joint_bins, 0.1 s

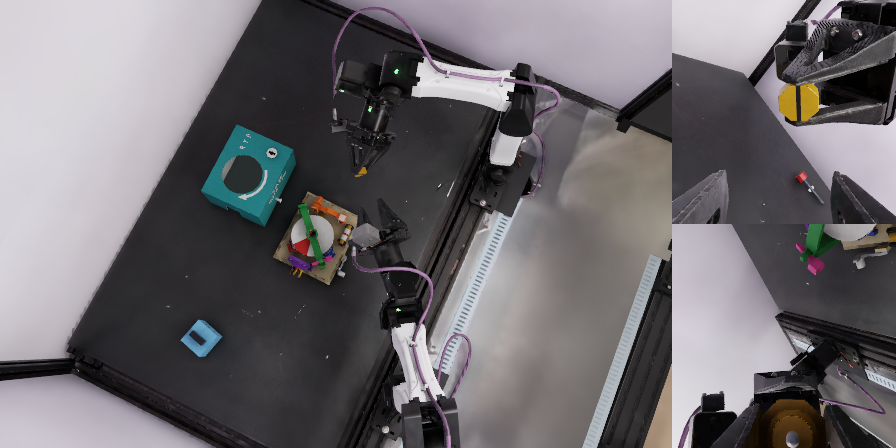R joints 14 99 96 -74 -58 43, 301 -83 266, -9 85 -52, -42 -51 -75, 25. L joints -57 72 31 39 -11 -38, 243 -18 249, 69 -72 -3, -56 -56 61, 44. Camera 192 275 1369, 9 -20 -98, -90 -43 0

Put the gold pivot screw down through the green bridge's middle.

128 128 128 128 127 127 0 129 131 130 129 130 128 130
